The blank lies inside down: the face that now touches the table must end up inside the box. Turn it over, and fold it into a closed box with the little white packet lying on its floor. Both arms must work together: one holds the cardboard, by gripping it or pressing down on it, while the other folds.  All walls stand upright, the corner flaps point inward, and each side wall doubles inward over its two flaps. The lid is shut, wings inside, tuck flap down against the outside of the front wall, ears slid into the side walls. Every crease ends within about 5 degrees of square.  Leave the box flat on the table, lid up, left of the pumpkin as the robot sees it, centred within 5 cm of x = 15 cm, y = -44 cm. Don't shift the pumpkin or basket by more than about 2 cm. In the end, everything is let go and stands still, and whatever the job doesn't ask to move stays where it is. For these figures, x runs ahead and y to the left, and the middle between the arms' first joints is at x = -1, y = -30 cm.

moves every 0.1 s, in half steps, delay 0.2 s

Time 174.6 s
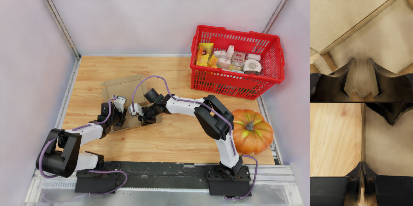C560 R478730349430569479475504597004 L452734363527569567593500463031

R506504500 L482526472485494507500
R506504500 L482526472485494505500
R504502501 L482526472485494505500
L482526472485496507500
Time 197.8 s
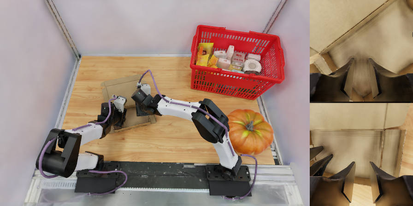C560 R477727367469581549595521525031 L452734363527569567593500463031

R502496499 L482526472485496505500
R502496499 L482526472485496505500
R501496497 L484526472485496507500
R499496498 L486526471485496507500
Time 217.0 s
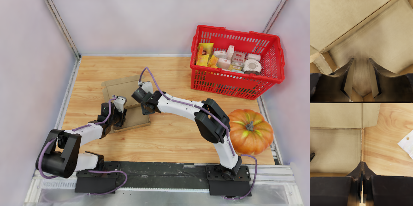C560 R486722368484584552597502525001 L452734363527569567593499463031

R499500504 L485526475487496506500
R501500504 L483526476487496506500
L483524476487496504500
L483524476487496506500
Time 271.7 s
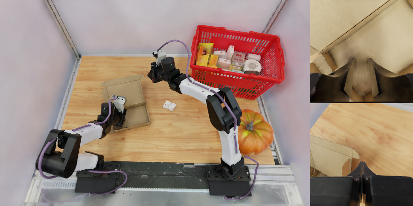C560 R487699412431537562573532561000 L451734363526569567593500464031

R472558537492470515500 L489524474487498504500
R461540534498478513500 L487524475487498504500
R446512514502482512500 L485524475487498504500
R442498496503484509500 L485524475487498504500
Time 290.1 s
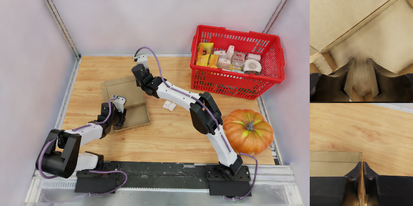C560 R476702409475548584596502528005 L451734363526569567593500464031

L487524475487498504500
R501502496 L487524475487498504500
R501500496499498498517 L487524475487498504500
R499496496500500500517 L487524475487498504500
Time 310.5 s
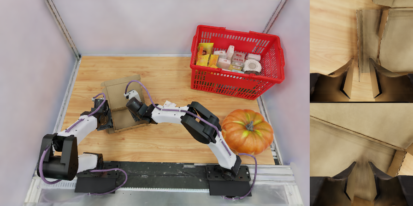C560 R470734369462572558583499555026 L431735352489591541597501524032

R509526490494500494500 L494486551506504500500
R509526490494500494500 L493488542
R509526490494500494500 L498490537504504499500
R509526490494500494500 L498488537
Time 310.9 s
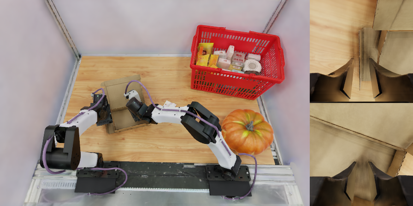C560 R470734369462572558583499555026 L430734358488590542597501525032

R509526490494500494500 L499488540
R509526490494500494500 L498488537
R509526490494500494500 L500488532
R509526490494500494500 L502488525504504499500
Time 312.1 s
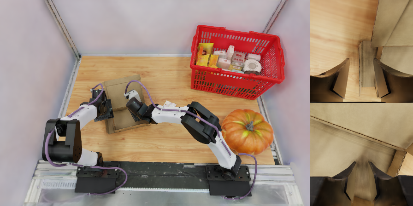C560 R470734369462572558583499555026 L429733363488589543597501525050

R509526490494500494500
R509526490494500494500
R509526490494500494500
R509526490494500494500
R509526490494500494500
R509526490494500494500
R509526490494500494500
R509526490494500494500
R509526490494500494500
R509526490494500494500
R509526490494500494500
R509526490494500494500
R509526490494500494500 L500500500500500500506
R509526490494500494500 L500500500500500500506
R509526490494500494500 L500500500500500500505
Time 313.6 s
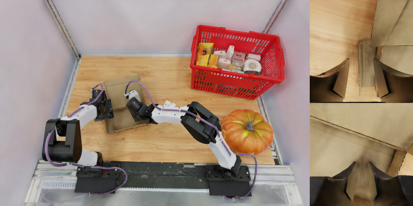C560 R470734369462572558583499555026 L429733363489589543597500524051

R509526490494500494500
R509526490494500494500
R509526490494500494500
R509526490494500494500 L503502497497502499500
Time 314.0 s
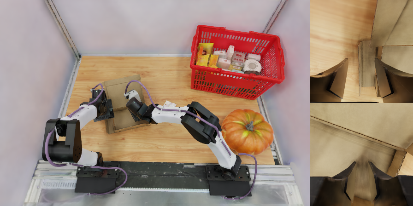C560 R470734369462572558583499555026 L429733363489589543597500524056

R509526490494500494500 L504502494
R509526490494500494500 L508502485494502494485
R509526490494500494500 L508502474491504492485
R509526490494500494500 L506502475491504492488
R509526490494500494500 L506498473493504492484
R509526490494500494500 L506494473496502493485
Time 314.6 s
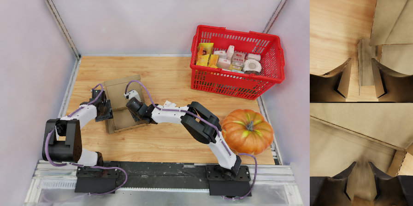C560 R470734369462572558583499555026 L430733362491591541597498524042

R509526490494500494500 L505492471497502492489
R509526490494500494500 L505492471497502492500
R509526490494500494500 L501498466497502491492
R509526490494500494500 L497506461495500491492
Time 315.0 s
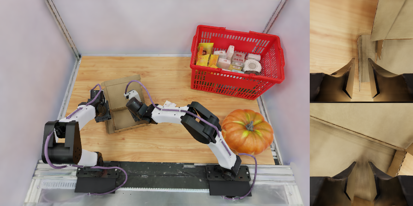C560 R470734369462572558583499555026 L430731361494591541597495524027

R509526490494500494500 L497510461494500494493
R509526490494500494500 L500512464492502496500
R509526490494500494500 L505512471493504498500
R509526490494500494500 L506512473493504498489
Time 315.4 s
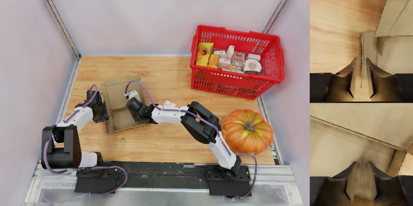C560 R470734369462572558583499555026 L429730359496591542596492526019

R509526490494500494500 L504512473493502498489
R509526490494500494500 L504512473493502498493
R509526490494500494500 L503512478494502500500
R509526490494500494500 L503508484
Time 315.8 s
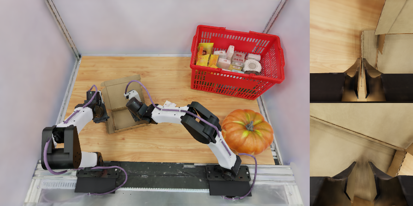C560 R470734369462572558583499555026 L429731358497591540596492525006

R509526490494500494500 L502502493
R509526490494500494500
R509526490494500494500
R509526490494500494500
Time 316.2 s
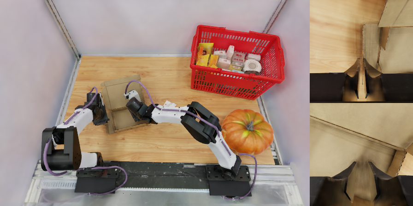C560 R470734369462572558583499555026 L429732356498592538597492525006

R509526490494500494500
R509526490494500494500
R509526490494500494500
R509526490494500494500
R509526490494500494500
R509526490494500494500
R509526490494500494500
R509526490494500494500
R509526490494500494500
R509526490494500494500
R509526490494500494500 L501500502
R509526490494500494500 L503500503
R509526490494500494500 L503500503
R509526490494500494500 L503500503
R509526490494500494500 L503500503502500499495
R509526490494500494500 L503500503502500499495
R509526490494500494500 L503500503
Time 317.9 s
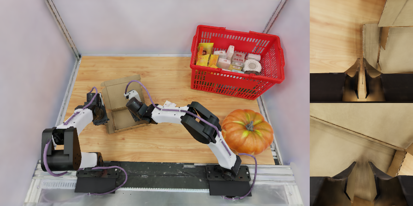C560 R470734369462572558583499555026 L429732356498592539597492525003

R509526490494500494500 L503500503
R509526490494500494500
R509526490494500494500
R509526490494500494500 L503500503500500500506
R509526490494500494500
R509526490494500494500
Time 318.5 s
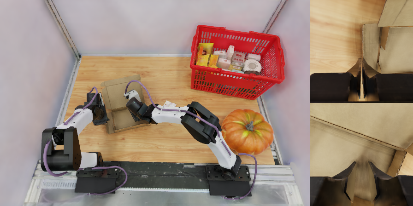C560 R470734369462572558583499555026 L429732356497592539597492525001

R509526490494500494500
R509526490494500494500
R509526490494500494500
R509526490494500494500
R509526490494500494500
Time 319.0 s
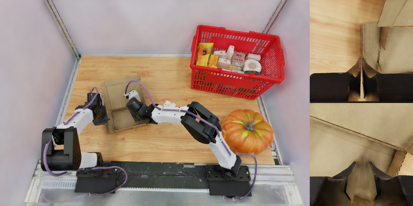C560 R470734369462572558583499555026 L429732356497592538597493525001

R509526490494500494500
R509526490494500494500
R509526490494500494500
R509526490494500494500
R509526490494500494500
R509526490494500494500
R509526490494500494500
R509526490494500494500
R509526490494500494500
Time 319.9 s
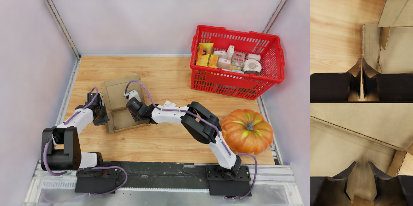C560 R470734369462572558583499555026 L429732356497592538597493525001

R509526490494500494500
R509526490494500494500
R509526490494500494500 L503498503
R509526490494500494500 L505498503
R509526490494500494500 L505498503
R509526490494500494500 L505498503
R509526490494500494500 L505494503
R509526490494500494500 L506488504
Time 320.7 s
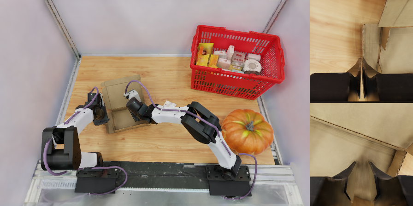C560 R470734369462572558583499555026 L429732356496592538597494525001

R509526490494500494500 L508484504
R509526490494500494500 L508480504
R509526490494500494500 L510478505
R509526490494500494500 L512476504
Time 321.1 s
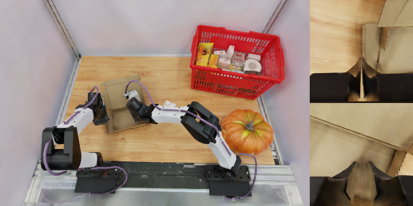C560 R470734369462572558583499555026 L429731356496593537597494525001

R509526490494500494500 L510478505
R509526490494500494500 L510482505505500496500
R509526490494500494500 L508484504505500496500
R509526490494500494500 L508486504507500496500
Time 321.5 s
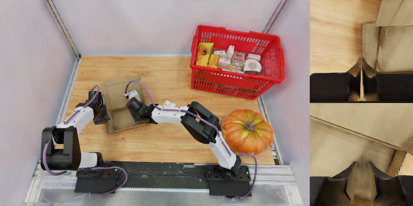C560 R470734369462572558583499555026 L430730356495593536597495525001

R509526490494500494500 L508486504505502496500
R509526490494500494500 L508488504505502496500
R509526490494500494500 L506490504505502496500
R509526490494500494500 L506494504
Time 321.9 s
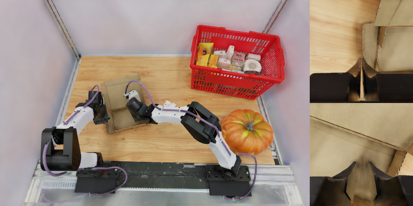C560 R470734369462572558583499555026 L430729356495593537596494526002

R509526490494500494500 L503496503
R509526490494500494500 L503498503
R509526490494500494500
R509526490494500494500
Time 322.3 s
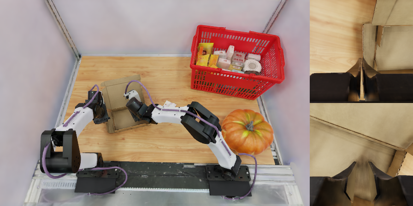C560 R470734369462572558583499555026 L431728356496592538596493525002

R509526490494500494500
R509526490494500494500
R509526490494500494500
R509526490494500494500
R509526490494500494500
R509526490494500494500 L505494503
R509526490494500494500 L510490505
R509526490494500494500 L515486506
R509526490494500494500 L517482507499500503500
R509526490494500494500 L519484506
R509526490494500494500 L519488506
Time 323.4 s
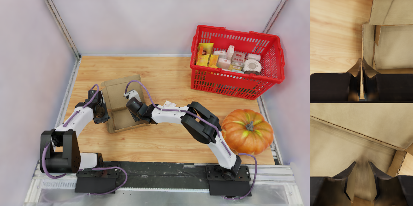C560 R470734369462572558584499555026 L432727356497592538597493524002

R511526490494500494500 L514494504498496507500
R511526488494500494500 L505498503498496511500
R511526488494500494500 L493502498496496514500
R511526488494500494500 L487504498495494516500
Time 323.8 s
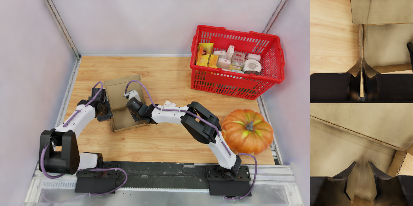C560 R470734369462572558584499555026 L438724358501592540597488523002

R511526488494500494500 L484506497495494516500
R511526488494500494500 L486506496494494519500
R511526488494500494500 L488506496494494521500
R513526487494500494500 L486504496496494518500
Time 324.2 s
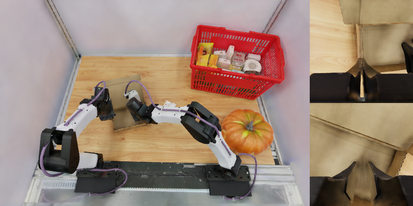C560 R470734369462572558584500555026 L440724359501592540597489523002

R513526487492500494500 L486504496495494516500
R513526487492500494500 L484504497496496512500
R513526487494500494500 L484504497496496512500
R513526487494500494500 L484504497498496511500
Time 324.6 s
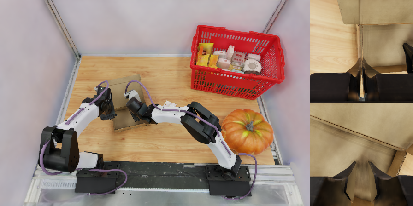C560 R470734369462572559584500555026 L440724359498592539597493523002

R513526487494500494500 L484504495498496511500
R513526487491500492500 L484504495497496509500
R513528487491500492500 L486504496497496509500
R513526487491500492500 L488504496496496508500
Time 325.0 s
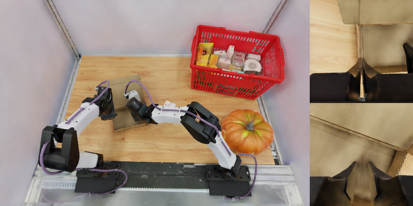C560 R470734369462571559584500555026 L440724359497592539597494523002

R513526487491500492500 L488504496498496507500
R513526487491500492500 L488504496497498505500
R513526487491500492500 L488504496
R513526487491500492500 L488504496
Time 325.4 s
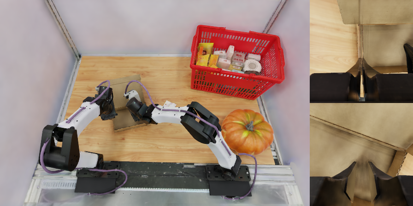C560 R470734369462571559584500555026 L440724359496592538597495524002

R513526487491500492500 L488504496
R513526487491500492500 L490504495
R513526487491500492500 L490504495
R513526487493500492500 L492504496
R513526487493500492500 L494504496
R513526487491500492500 L494502496
R513526487491500492500 L497502497
R513526487491500492500
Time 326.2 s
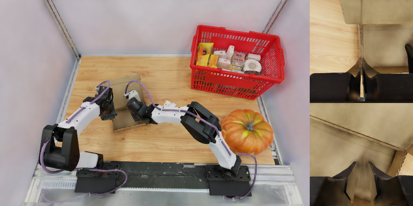C560 R470734369462571559584500555026 L439724359494592538597497524002

R513526487491500492500
R513526487491500492500
R513526487491500492500
R513526487493500492500
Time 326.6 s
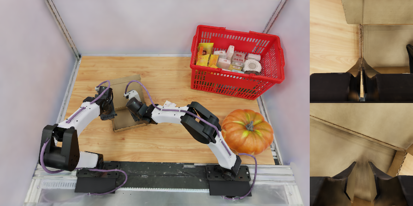C560 R470734369462571559584500555026 L439724359493592538597497524002

R513526487493500492500
R513526487491500492500
R513526487491500492500
R513526487491500492500
R513526487491500492500
R513526487491500492500 L504502499
R513526487491500492500
R513526487493500492500 L504502499499500498514
R513526487491500492500 L504502499499500498512
R513526487491500492500 L504502499500500500510
R513526487491500492500
R513526487491500492500
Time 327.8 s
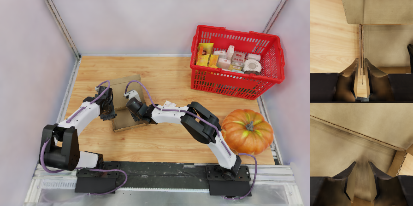C560 R470734369462571559584500555026 L439724359493593537597498524013

R513526487491500492500
R513526487491500492500 L500480500
R513526487493500492500 L497460499
R513526487493500492500 L493442498501498497507
R513526487491500492500 L491424503504500494507
R513526487491500492500 L475432500508500493514
R513526487491500492500 L459452491506502492509
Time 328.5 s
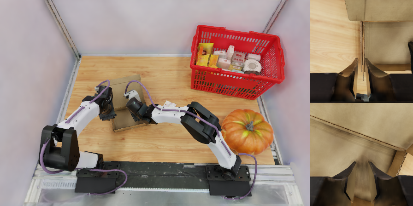C560 R470734369462571559584500555026 L438720358493593537597498525019

R513526487491500492500 L454488482500504494507
R513526487492500494500 L456514483499506496500
R513526487491500492500 L476538485499510496500
R513526487491500492500 L490552489499510496500
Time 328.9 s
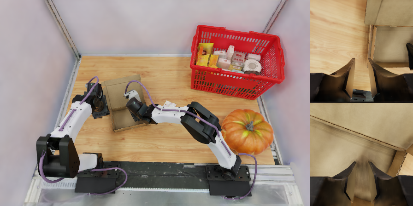C560 R470734369462571559584500555026 L430716357493592539596495529028

R513526487491500492500 L513538506505510496500
R513526487491500492500 L525522519508508497500
R513526487493500492500 L536510526509508497500
R513526487493500492500 L542506524508506497500
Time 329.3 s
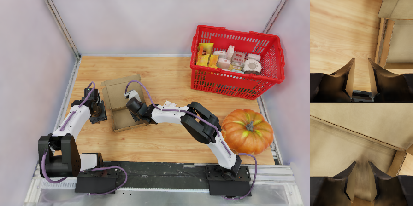C560 R470734369462571559584500555026 L428723354494593535596496527028

R513526487491500492500 L543510521505502496500
R513526487491500492500 L537516517
R513526487491500492500 L526514514
R513526487491500492500 L519514513504496501500
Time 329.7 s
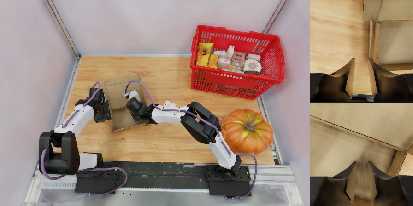C560 R470734369462571559584500555026 L434725356497593536597494523028

R513526487491500492500 L515512512505496503500
R513526487491500492500 L515516512505498503500
R513526487491500492500 L514516510
R513526487493500492500 L512516511
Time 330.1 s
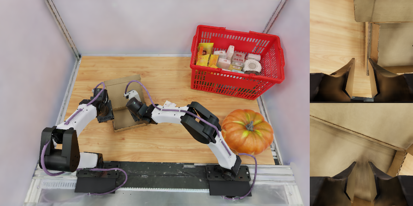C560 R470734369462571559584500555026 L436727357496593537597495524028

R513526487493500492500 L511518509
R513526487491500492500 L511516509
R513526487491500492500 L511514509
R513526487491500492500 L509514508
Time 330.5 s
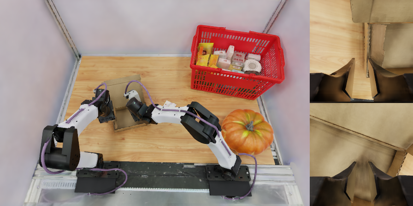C560 R470734369462571559584500555026 L437728357495593537597495524028

R513526487491500492500 L509512508
R513526487491500492500 L509512508
R513526487491500492500 L509512508
R513526487491500492500 L509512508
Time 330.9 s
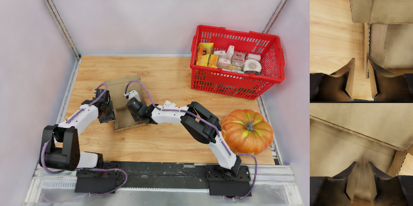C560 R470734369462571559584500555026 L437728357495593537597496524028

R513526487491500492500 L509512508
R513526487491500492500 L509512508
R513526487493500492500 L509512508
R513526487493500492500 L509512508
R513526487491500492500 L509512508
R513526487491500492500 L509512508
R513526487491500492500 L509512508
R513526487491500492500 L509512508
R513526487491500492500 L504500507
R513526487491500492500 L502486506
R513526487491500492500 L504482507502498499512
R513526487491500492500 L507480508502498499512
R513526487491500492500 L511482509502498499514
R513526487491500492500 L516486511503500497506
R513526487491500492500 L519494513
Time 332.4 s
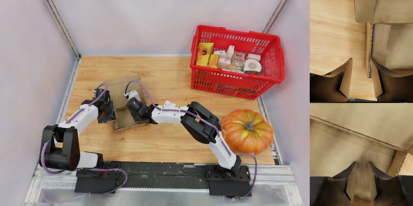C560 R470734369462571559584500555026 L435728357492593536597498525040

R513526487491500492500 L523502513504502499500
R513526487491500492500 L523502513
R513526487493500492500 L522506514504502499496
R513526487493500492500 L521512512
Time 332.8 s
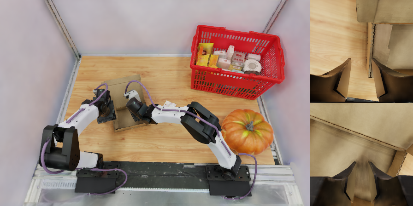C560 R470734369462571559584500555026 L435728357490593536597501525043

R513526487491500492500 L521514512503500497500
R513526487491500492500 L521520512501500497491
R513526487491500492500 L521526512500500500492
R513526487491500492500 L518524511500500500494
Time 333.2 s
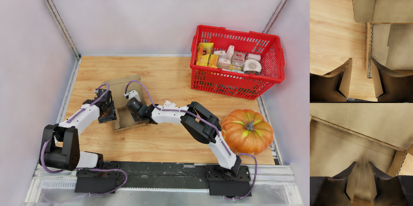C560 R470734369462571559584500555026 L436728357490592537597501525037

R513526487491500492500 L514522510
R513526487491500492500 L514518510
R513526487491500492500 L512518511
R513526487493500492500 L512518511
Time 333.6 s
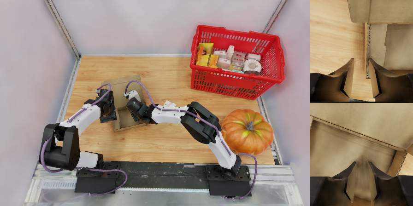C560 R470734369462571559584500555026 L437728357489592537597502524031

R513526487493500492500 L514518510
R513526487491500492500 L514518510
R513526487491500492500 L514520510
R513526487491500492500 L512518511
R513526487491500492500 L512518511
R513526487491500492500 L512518511
R513526487491500492500 L514520510
R513526487491500492500 L514520510
R513526487491500492500 L512518511
R513526487491500492500 L512518511
R513526487491500492500 L514518510
R513526487493500492500 L508504510
R513526487493500492500 L501490508
R513526487491500492500 L503484509501498496507
R513526487491500492500 L506482506501498496507
R513526487491500492500 L513482508501500496512
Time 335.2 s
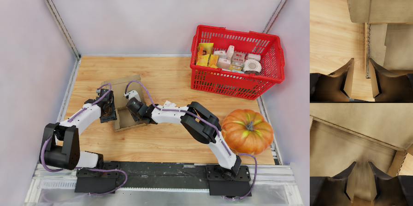C560 R470734369462571559584500555026 L437728357489592537597502524032

R513526487491500492500 L518484509501500496508
R513526487491500492500 L518488511503500495506
R513526487491500492500 L516492509
R513526487491500492500 L516494509
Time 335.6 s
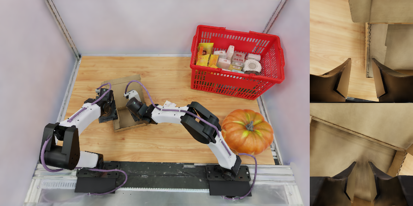C560 R470734369462571559584500555026 L437727357488592536597503525044

R513526487491500492500 L516494509
R513526487493500492500 L516494509
R513526487493500492500 L516494509
R513526487491500492500 L516492509
R513526487491500492500 L514492510
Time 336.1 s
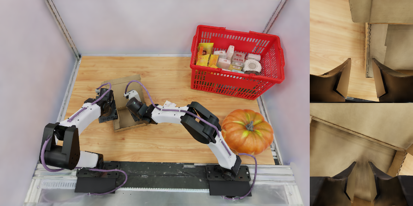C560 R470734369462571559584500555026 L437727357488593536597502525044

R513526487491500492500 L510492509
R513526487491500492500 L505494509
R513526487491500492500 L502496506
R513526487491500492500 L499496504
